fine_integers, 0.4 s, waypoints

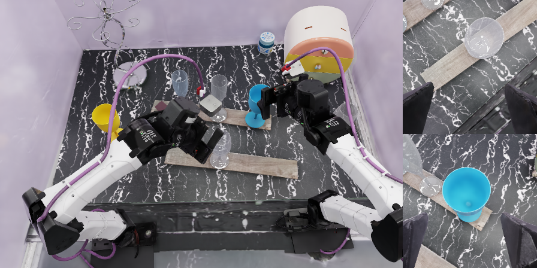R 327 -192 227, 87 28 -40, 30 -95 -2, 90. L 201 46 237, 47 -51 -72, -74 -67 0, 90. Camera -174 47 962, 47 -1 -88, -8 -100 -3
32726,-19167,22657,-24589,-3629,-16067,9015,20117,4594,23682,24336,-10779,9828,9045

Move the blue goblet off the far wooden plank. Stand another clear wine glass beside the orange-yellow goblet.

36401,-17693,17388,-24404,-4101,-16103,9064,21750,-316,16700,23501,-11960,9385,9100
